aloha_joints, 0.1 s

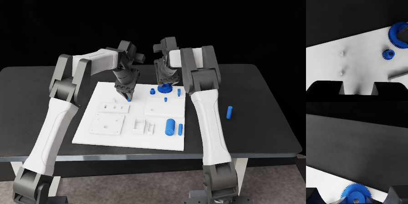R joints 10 136 109 -17 0 0, 590 -150 29, 70 12 -71, 17 -99 1, 37. L joints -26 143 124 -40 0 0, 516 2 22, 47 -22 -85, -43 -90 0, 11. Camera -542 -43 776, 81 -4 -59, -5 -100 0
[-0.449, 2.489, 2.168, -0.697, 0.000, -0.001, 0.15, 0.168, 2.382, 1.900, -0.299, -0.001, -0.007, 0.50]

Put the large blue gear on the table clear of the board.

[-0.444, 2.444, 2.155, -0.701, 0.002, -0.004, 0.00, 0.168, 2.382, 1.900, -0.299, -0.002, -0.007, 0.22]
